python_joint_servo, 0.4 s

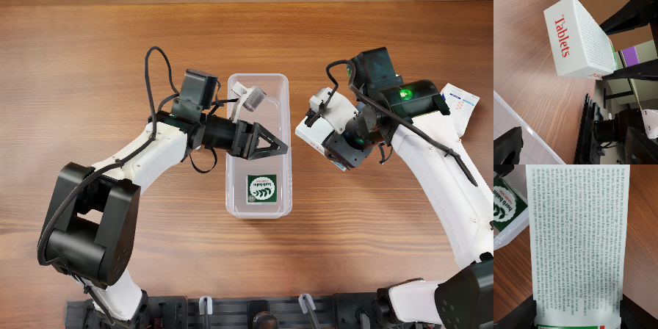R joints 15 89 77 -67 -8 -34, 298 -149 179, 14 18 -97, 74 -67 -2, 49. L joints -22 106 61 -12 70 -11, 303 -34 162, -15 -95 -28, -44 -19 88, 68. Camera 31 27 911, 30 0 -95, -2 -100 0
right.servo_j([0.260, 1.558, 1.347, -1.171, -0.138, -0.592])
right.gripper.move(0.049)
left.servo_j([-0.375, 1.850, 1.073, -0.208, 1.219, -0.187])
left.gripper.move(0.068)

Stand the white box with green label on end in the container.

right.servo_j([0.395, 1.549, 1.395, -1.196, -0.125, -0.521])
right.gripper.move(0.045)
left.servo_j([-0.365, 1.856, 0.760, 0.864, 1.281, -1.282])
left.gripper.move(0.063)
